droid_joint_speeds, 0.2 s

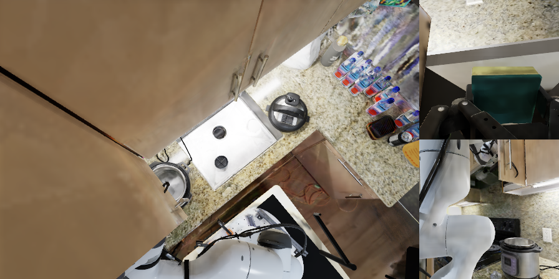R joints 64 -15 -26 -90 -45 109 56, 570 187 845, 72 -22 -65, 29 96 -1, 66. Camera 300 -9 1690, 17 -14 -98, -64 -77 0

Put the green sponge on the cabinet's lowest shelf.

[-0.07, 0.38, -0.26, 0.34, 0.33, 0.19, -0.26, 0.66]
